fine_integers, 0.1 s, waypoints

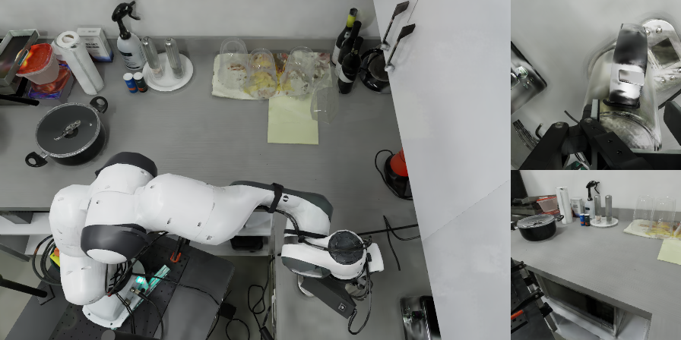R 211 -640 290, 10 -16 -98, 28 95 -13, 62. Camera -71 -490 1360, 42 16 -89, 36 -93 0
21075,-63960,29015,4149,29868,-2238,6241

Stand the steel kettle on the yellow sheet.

21222,-64152,29016,4155,29869,-2235,6206
